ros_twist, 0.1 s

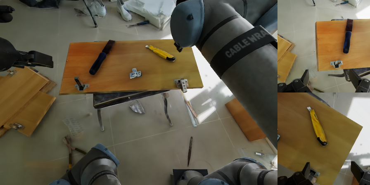R 526 -198 612, 18 1 -98, 55 -83 9, 87. L 376 306 675, 46 -3 -89, -1 -100 3, 87. Camera 104 2 1027, 45 -1 -89, 0 -100 1

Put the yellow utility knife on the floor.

right_twist: {linear: {x: 0.098, y: 0.115, z: -0.164}, angular: {x: -0.06, y: 0.28, z: 0.54}}
right_gripper: {position: 0.087}
left_twist: {linear: {x: 0.000, y: 0.000, z: 0.000}, angular: {x: 0.00, y: 0.00, z: 0.00}}
left_gripper: {position: 0.087}
